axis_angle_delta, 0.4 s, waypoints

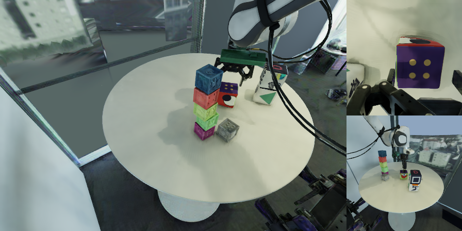R 669 -69 96, 0 0 -100, 74 67 0, 88. Camera 294 433 518, 59 -35 -72, -53 -85 -2

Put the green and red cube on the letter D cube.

position: -0.3 0.0 -4.4; rotation: -0.01 0.02 -1.00 1.5; gripper: 8.8
